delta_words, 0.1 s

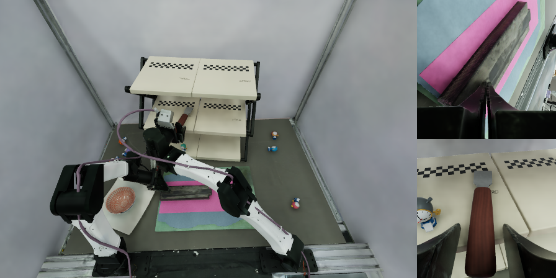R -142 563 557, 32 0 95, 95 -1 -32, 57. L -194 772 362, 86 51 9, 51 -80 -31, 0. Camera 811, -1 76 65, 100 1 0

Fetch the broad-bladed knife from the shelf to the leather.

R left 2 down 2 near 1 tipaway 0 close 1 L left 12 down 27 tipaway 1 tipleft 7
